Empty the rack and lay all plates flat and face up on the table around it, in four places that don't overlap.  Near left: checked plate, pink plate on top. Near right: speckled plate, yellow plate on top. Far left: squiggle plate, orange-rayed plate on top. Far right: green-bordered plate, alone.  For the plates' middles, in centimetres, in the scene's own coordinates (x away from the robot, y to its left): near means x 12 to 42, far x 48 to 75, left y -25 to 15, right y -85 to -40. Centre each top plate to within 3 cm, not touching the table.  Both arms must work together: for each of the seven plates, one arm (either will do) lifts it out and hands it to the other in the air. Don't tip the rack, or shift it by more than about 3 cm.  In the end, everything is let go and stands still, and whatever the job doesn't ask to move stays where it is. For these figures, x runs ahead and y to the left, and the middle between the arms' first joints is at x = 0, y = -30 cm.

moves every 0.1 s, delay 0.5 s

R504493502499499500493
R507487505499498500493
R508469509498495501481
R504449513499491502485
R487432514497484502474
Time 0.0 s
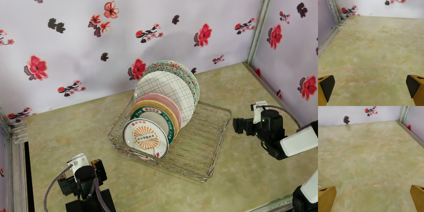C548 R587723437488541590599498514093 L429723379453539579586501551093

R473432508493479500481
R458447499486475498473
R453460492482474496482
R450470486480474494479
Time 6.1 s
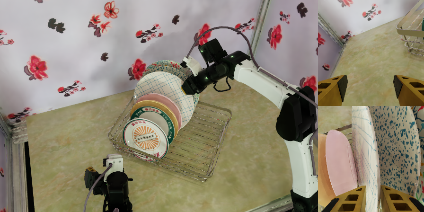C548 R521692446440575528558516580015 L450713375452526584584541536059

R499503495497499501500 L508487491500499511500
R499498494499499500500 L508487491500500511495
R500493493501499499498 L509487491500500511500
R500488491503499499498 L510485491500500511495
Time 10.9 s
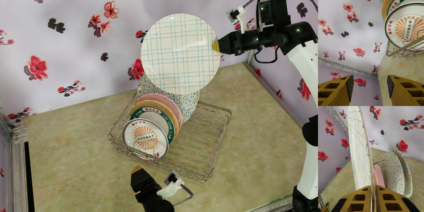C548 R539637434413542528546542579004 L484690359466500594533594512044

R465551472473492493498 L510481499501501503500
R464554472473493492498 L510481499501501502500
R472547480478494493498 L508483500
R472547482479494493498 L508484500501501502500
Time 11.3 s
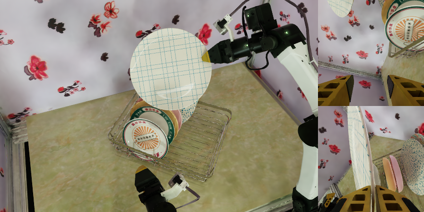C548 R530643426412545513539554575004 L487688358467499595527596510044

R473547483479495494498 L508484501501501503500
R471548482479495494498 L509483501501502503500
R474545483482495494498 L508484501
R478539485484495495498 L508484502501502501500
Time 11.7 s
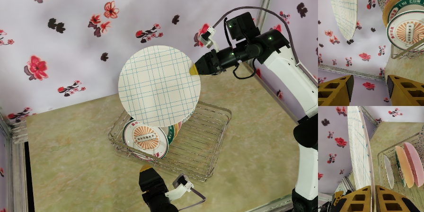C548 R521650418413549499536565567004 L489685357469498595522597509044

R481536487485495495498 L508484504501502501500
R482537488486495495498 L508484504
R483538487486495494498 L508486504501502501500
R484538488486495494498 L508488504500502502500
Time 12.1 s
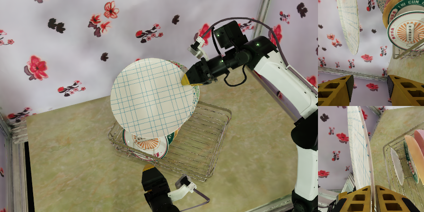C548 R515656413414550491536572559004 L491684356470498595517598508044

R487536490487496494498 L508490504500502502500
R487536490488496494498 L507490507
R487537490488496494498 L505493510
R487537488488495494498 L504493512
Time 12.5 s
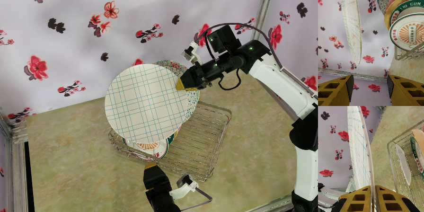C548 R511658410414550487535575556004 L492682357470497595515599508044

R488535489489495494498 L505494512
R490534491489496494498 L507494510500504501500
R491533493490496494498 L509494508500505500500
R492533493490496494498 L509494507500504500500
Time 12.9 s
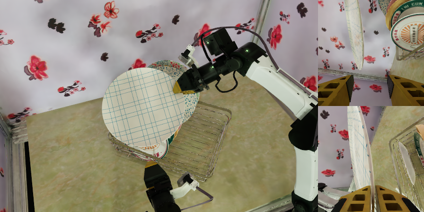C548 R509660408415550484535577553004 L492680357470497595514599508044

R492533493491496494498 L508494507501504499500
R492533493491496494498 L508493506501504499500
R494529494492496495498 L506495505501503499500
R497519496494497496498 L505497503
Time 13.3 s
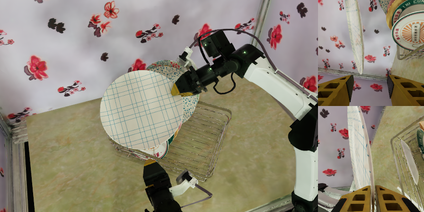C548 R508661407415549483535578551004 L491680358469497595513599508044

R501506497497499499498 L502500502
R503498496
R503496496
R503494498
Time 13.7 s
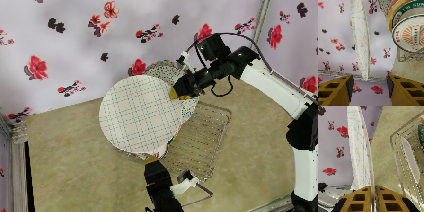C548 R506666406416551479536580548004 L492679359471496596513599508044

R503493498
R503493498
R503494498
R503494498
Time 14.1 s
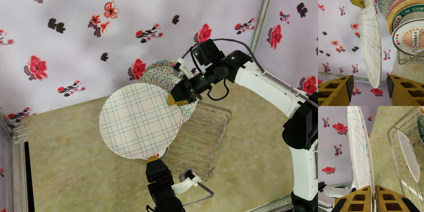C548 R505671406418552475538581545004 L493679360473496596513599507044

R503494498
R502494499
R502495499
R502497499
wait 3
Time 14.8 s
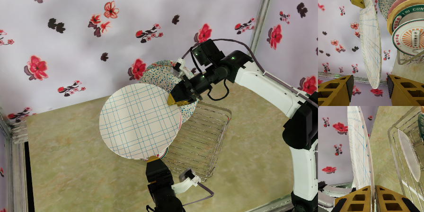C548 R506670406418552475537581545004 L493679360473496596514599508044

hold
hold
hold
L499503506499500499500
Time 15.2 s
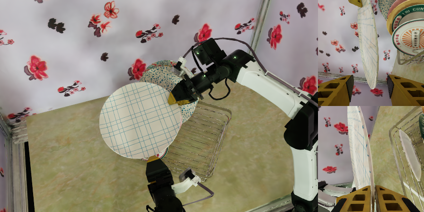C548 R506669405418551476537581546004 L493679360473496596514599508044

L498506511
L498508517498501498500
L501508520498504499500
L502505523498505498500
L503503524499505499500
L505501522499506499500
L506500518500506499500
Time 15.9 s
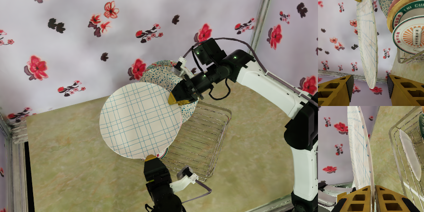C548 R506669405418551476537581546004 L491680362470497595514599507044

L507498512501506499500
L507498507501505499500
L507497504501504499486
L505495503502503498486
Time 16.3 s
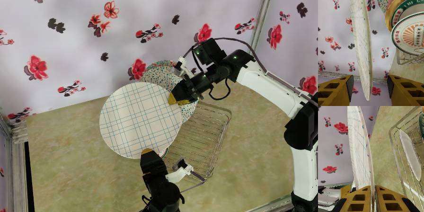C548 R506669405418551476537581546004 L489682368469499595515599506044

L504496503502502498475
L504496503501502498481
L503496503501502499486
L503497502501502499495
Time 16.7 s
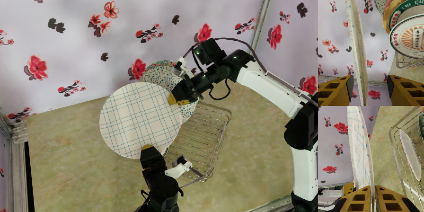C548 R506669405418551476537581546004 L489683372471500596514599504040

L501500501500501500491
L501500501500501500494
L501500501500501500495
hold
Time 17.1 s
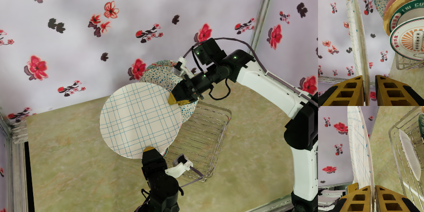C548 R506669405418552476537581546004 L490682372473500596515599504010

hold
hold
R499500500501499501540 L501499500
R499502500501499501540 L501498500
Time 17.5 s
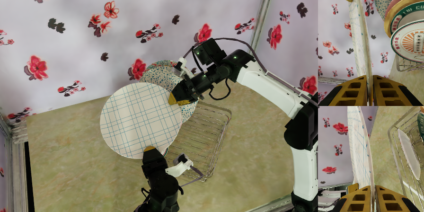C548 R506669405418552476538581545004 L490682373473500596516599505005

R499504501501499500535 L500497500
R500509502501501498510 L498491499
R507507505502501497505 L498488499
R513503508502502497500 L497485499503498499496
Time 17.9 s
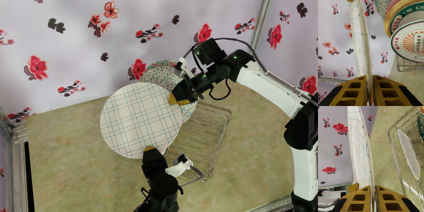C548 R506669405418552476538581545010 L490682373474500596516599505004

R523495510502501497500 L497483499503498499496
R533490511501502496500 L497484498503498498496
R540490515503503496496 L492486497502496498496
R542494516505504496500 L486489495501493497496
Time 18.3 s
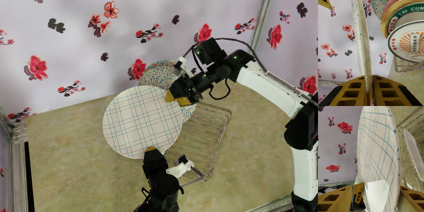C548 R506668404417549474534582545051 L491683373475502597515599502004

R539510519509507495489 L475493491500488495496
R534523523514510496491 L465495488500483492496
R523527518511508495495 L469492489501484492496
R516532527515510496492 L463496487500480493496
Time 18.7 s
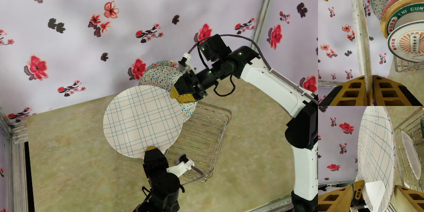C548 R511665407416548475533582546051 L491683374475503597514599501004

R513535534519513497492 L458500484499477493496
R514535532517513496500 L461498485500479494496
R515532535519515497493 L457501481499476494496
R514530539523516499493 L456503480499475495496
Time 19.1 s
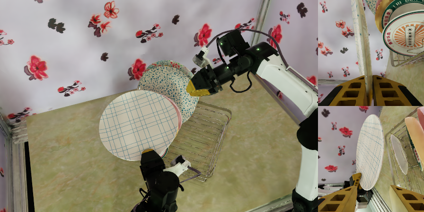C548 R522664411414548482534580550040 L487686373471508595515599496004

R513528533519514498500 L461500481500477496496
R514529536520516498500 L458503479499475497496
R514529539522517499500 L457504477498474497496
R515527534519516499500 L462500479500476499496
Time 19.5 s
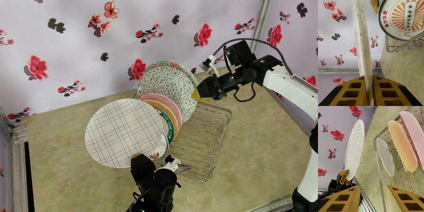C548 R526672414413548493537574556030 L479690370458516589520598492004

R516527536520517499500 L461506477498475501496
R516527539523519500500 L460512476496474502496
R515523534519517500500 L465508478497477503496
R516523535520519500500 L466510478496477504496
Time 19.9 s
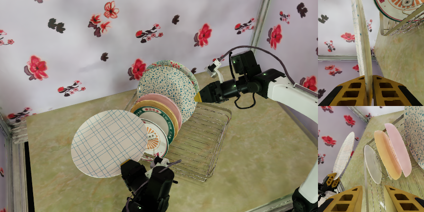C548 R529680419411546507540566563025 L470695367446525580526596488004

R517520538522520501500 L468514479495477505496
R517519534519518500500 L471509482496479506496
R516518533518519500500 L474512482495481507496
R514514534517518500500 L479510484496484507496
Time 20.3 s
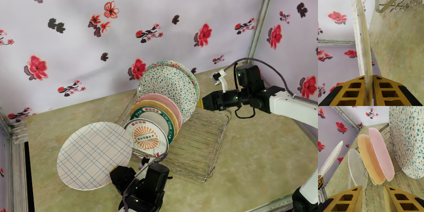C548 R533690423412542522544558568025 L461702363434534567534593486004

R514520531515518499500 L480511487496485507496
R512520528510515498500 L484503489497489508496
R511522526507514497500 L486500490499491508496
R510521524505514496500 L488497492499493508496
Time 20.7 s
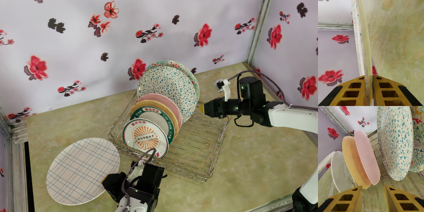C548 R536696427413535536549549572025 L454711359425542552539590483004

R511523522504514496500 L488498492499493509496
R511526520503513496500 L489498493498494509496
R510527519502512495500 L489496493499495510496
R509525518501512495500 L489493494499495510496
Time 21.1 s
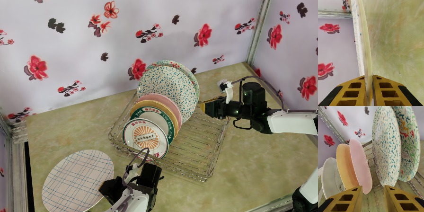C548 R537696430415526545552542574025 L451718357421547540543588482004

R507523519500511495500 L490492494500496510496
R505524519499510495500 L490493495500497510496
R503526520498510495500 L491493495501497511496
R503524519498510495500 L490492495501497511496
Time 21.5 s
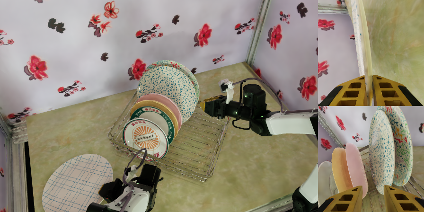C548 R538697433416522550555538574025 L451722356421549536545587482004

R504519518499510496500 L490491495501498511496
R504514516500509496500 L490488495501498511496
R503513516500509496500 L490488494501498511496
R503514516500509496500 L490489492500498511496
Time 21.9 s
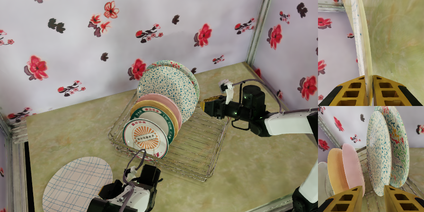C548 R538698434417522552556537574025 L450724356420550535546587482004

R503514516500509496500 L490489492500498511496
R503512514500508497500 L490489492500498511496
R504505511501506498500 L490489493500498511496
R503499508502505499500 L491488494500498511496
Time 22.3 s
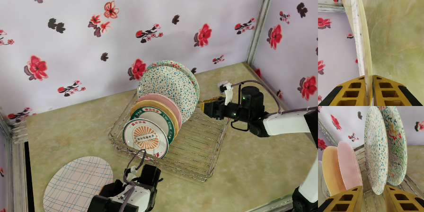C548 R538700435418523552557537573025 L450725356420550535546587483004

R502497506502503499500 L492488497501498509496
R501499503 L494490497501499507496
L496493498500499505496
R500502499 L498496498500500503496
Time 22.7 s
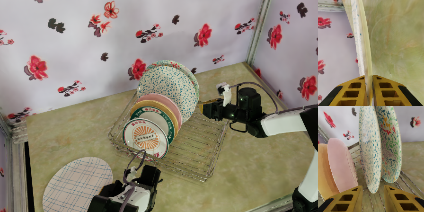C548 R538704437421526555561537570025 L450725356420549534545587482004

R500502498 L499497499
R500502498
R500502498
R500502498
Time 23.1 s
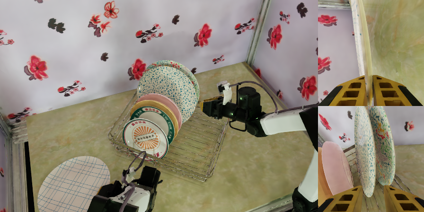C548 R539703439423525559564535568025 L448723355416543534540590484004

R500502498
R500502499
R500502499
R500502499
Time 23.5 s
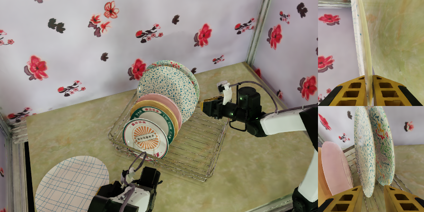C548 R539703439423525559564535568025 L448722354415541533538591484004

R500502499
R500502499
R500502499
R500502499
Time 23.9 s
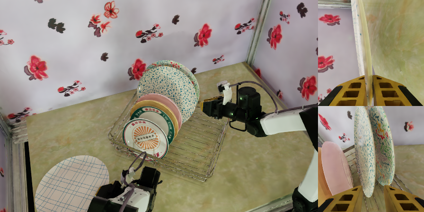C548 R539703439423525559564535568025 L448722354415541534538591484004

R500502499
R497504503 L500504501499498501496
R493505506 L500507501499496502496
R489506509499499500500 L499511501498494503496
R486503512 L498511502499492504496
R487499512 L498509504501492504496
R488498511 L499509505502493504496
R489497510 L499513504502495504496
R490496510 L499516503502497503496
R490495510 L499515503502498503496
R490495510 L500514505504498502496
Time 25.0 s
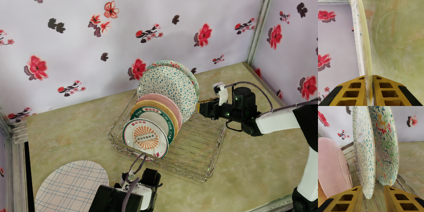C548 R536707440423528557564535569025 L447727353413541528537591482004

R491495510 L499510504504499502496
R491496510 L499506502503499502496
R494496508 L499503501503499502514
R497495506 L499502500501499502512
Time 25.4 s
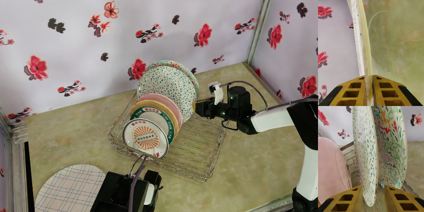C548 R532708442422528556563535569025 L447731353412540524536591482004

R499494505 L499503500501499502509
R499494505 L499506499
R499494505 L500506499
R499494505 L500505499
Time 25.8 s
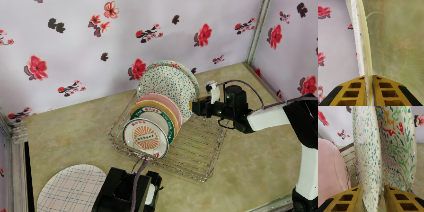C548 R530708444422528556563535570025 L447734354411539525537592484005

R499495504501501502491 L501504499
R499496503500501502491 L501503499
R499498501500500502491 L504502498
R499497500 L506500497
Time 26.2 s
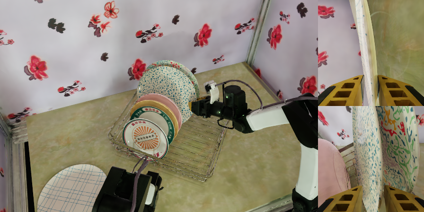C548 R529708444422528556563535570025 L447733355410537525534593486016

R499496500501500501493 L511499496
R498496499501499501495 L514497494
R498496499501499501491 L516495494497500500500
R498497498501499501495 L516494493497500499500
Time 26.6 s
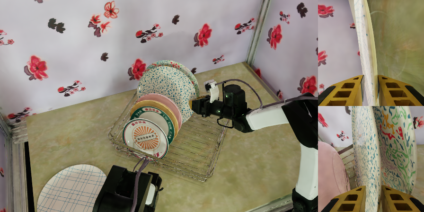C548 R529708445423527557564535569016 L447734354410536524534593487016

R498496498 L516494491496499499500
R498496498 L516494489495499499500
R498493497503498500500 L516492488495498499500
R499490496505498499497 L514490486494498499500
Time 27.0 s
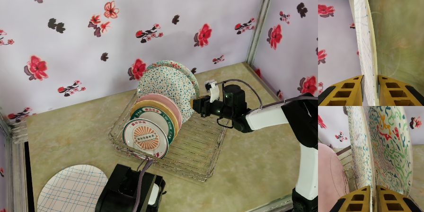C548 R529708446424527559565535568005 L449734354410536526534593488016

R499485497507498498497 L514487485494497499500
R499479497509498498497 L513486484493497498500
R500472498510498497497 L516485486492495493500
R501465499510499497497 L517484488492494488500
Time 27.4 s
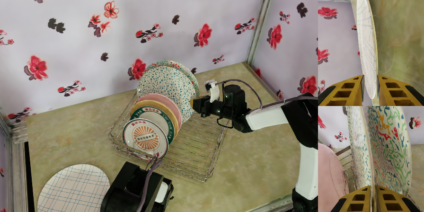C548 R530708446424527559565535568004 L455732354411535528534594490016

R502457502510499497497 L519482492493493481507
R504449504509500499497 L519479494494492476507
R505439508509500500497 L519480497493493473507
R507432511509500502497 L517483498491495472500
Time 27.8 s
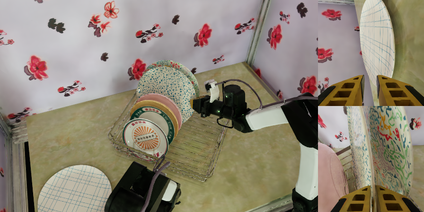C548 R529708446424527559565533569004 L459728353411535529534594491016

R509425512508500502497 L516487499490496472505
R510423511507500503497 L515488500490497471500
R511436507506500502497 L513491498490499477500
R515439502507500504497 L514492500491500477500
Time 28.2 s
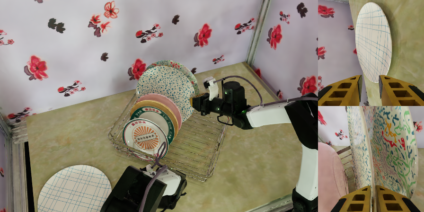C548 R529704446424529558565529570004 L465723355416548527549587496023

R519441499506501506497 L516492502492501476500
R520444498506501506497 L516491504494501478500
R525435499507501510497 L517488507496501476507
R530427499507501513497 L519488509497502475507
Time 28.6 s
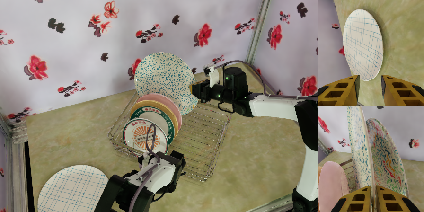C548 R528690450424527559564527572004 L469719359429567523569573500028

R529430498506501513497 L518488509497502476500
R535432498504501516497 L520485511498503474500
R539437497502500518497 L522482513499503472500
R535446495501499516497 L521483511500503475500
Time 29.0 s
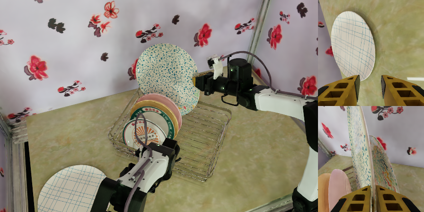C548 R530682451423526558564528572004 L471718362441578520580560501029

R535453491499499517497 L522480512500504473506
R533458485497497518497 L524478512500505471506
R529465476494495519497 L525472516502504468500
R526473471492494518497 L527469516503505466500
